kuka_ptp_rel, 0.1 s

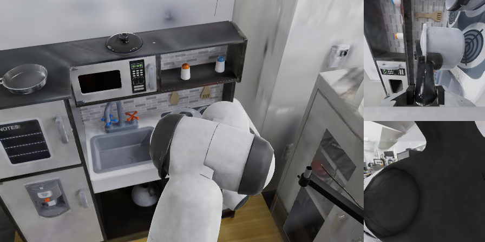R joints -50 30 5 -128 119 103 -30, 526 -295 112, 97 23 -1, 1 -5 -100, 32. Camera -194 58 991, 65 -32 -69, -42 -91 2

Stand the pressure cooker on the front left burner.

PTP_REL {A1 -0.03, A2 0.51, A3 -0.11, A4 0.32, A5 -0.08, A6 -0.15, A7 -0.15}
GRIP(0.0)
